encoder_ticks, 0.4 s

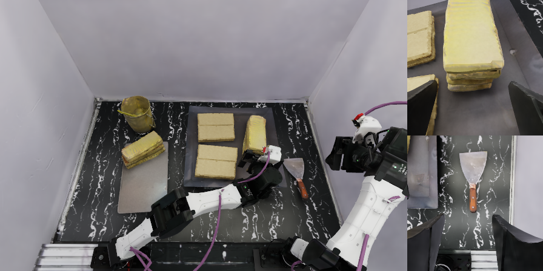R joints -35 75 99 -76 -24 -25, 253 -416 328, 69 -1 -72, -1 -100 0, 59. L joints -69 135 108 9 -58 -5, 345 -200 169, 97 -16 -17, -19 -97 -14, 87. Camera -82 31 985, 53 -2 -85, 0 -100 3
1649,2902,3169,1182,1772,1759,59,1269,3583,3281,2149,1393,1991,87

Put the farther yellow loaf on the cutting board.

1649,2902,3169,1183,1772,1759,60,1264,3604,3258,2179,1372,2021,88
